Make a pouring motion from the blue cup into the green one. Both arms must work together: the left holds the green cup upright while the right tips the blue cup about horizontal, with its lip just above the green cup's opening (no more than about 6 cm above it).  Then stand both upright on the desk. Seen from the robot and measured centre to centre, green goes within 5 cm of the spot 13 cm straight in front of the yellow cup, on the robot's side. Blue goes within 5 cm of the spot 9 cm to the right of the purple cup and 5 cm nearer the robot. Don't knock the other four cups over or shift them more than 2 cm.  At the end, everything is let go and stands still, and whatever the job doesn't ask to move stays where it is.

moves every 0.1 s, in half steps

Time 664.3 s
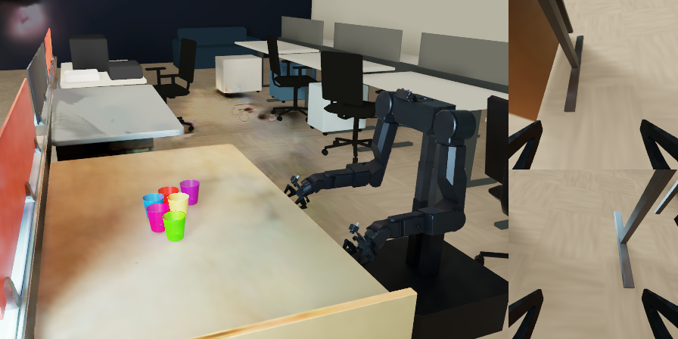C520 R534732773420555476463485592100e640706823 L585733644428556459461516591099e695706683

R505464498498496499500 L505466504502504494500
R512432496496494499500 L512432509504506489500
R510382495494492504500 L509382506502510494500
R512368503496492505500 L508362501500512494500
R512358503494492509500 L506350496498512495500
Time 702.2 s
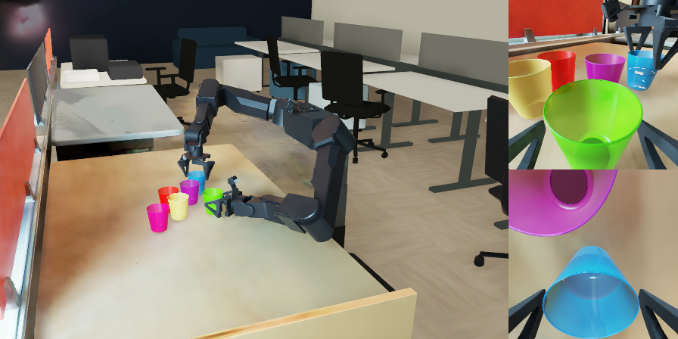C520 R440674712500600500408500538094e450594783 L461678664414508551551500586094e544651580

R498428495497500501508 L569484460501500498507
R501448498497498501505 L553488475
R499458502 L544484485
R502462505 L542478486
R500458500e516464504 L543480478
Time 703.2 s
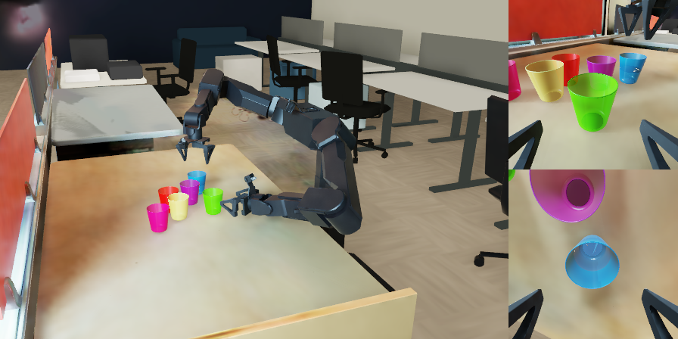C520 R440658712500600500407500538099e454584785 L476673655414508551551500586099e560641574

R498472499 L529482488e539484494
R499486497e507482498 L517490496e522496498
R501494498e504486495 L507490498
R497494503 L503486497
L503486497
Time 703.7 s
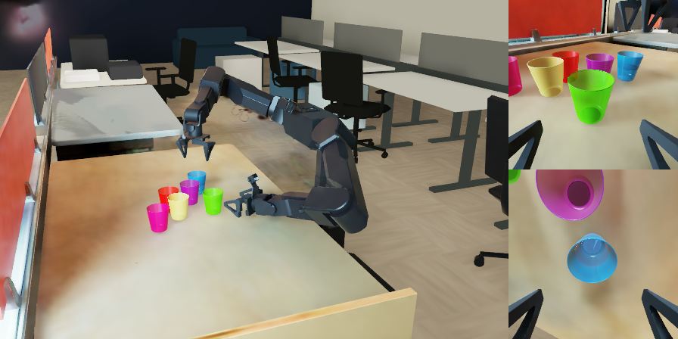C520 R440655712500600499407500538099e455581785 L479673654414509551551498586099e563640573

L501486496
L503490497
L501494496
hold
hold
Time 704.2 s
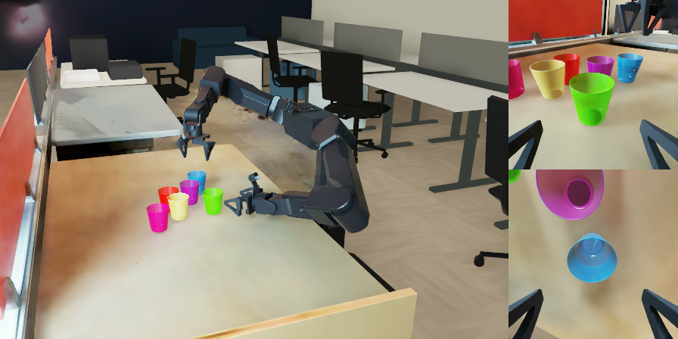C520 R440655712500600499407500538099e455581785 L479671654414508551551499586099e564640573

hold
hold
hold
hold
hold
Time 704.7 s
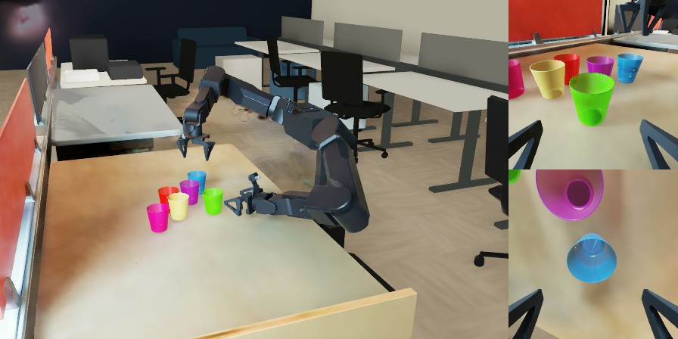C520 R440655712500600499407500538099e455581785 L479671654414508551551499586099e564640573

hold
hold
hold
hold
hold
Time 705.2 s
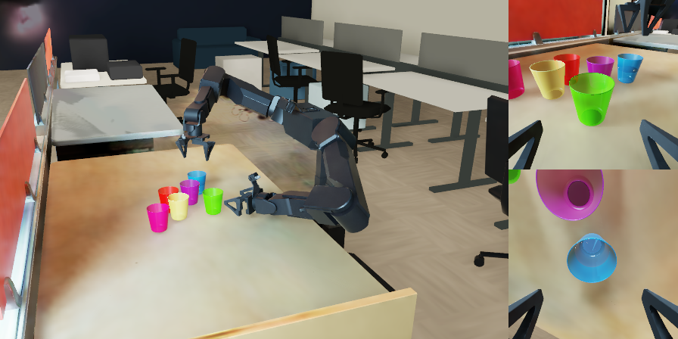C520 R440655712500600499407500538099e455581785 L479671654414508551551499586099e564640573

done
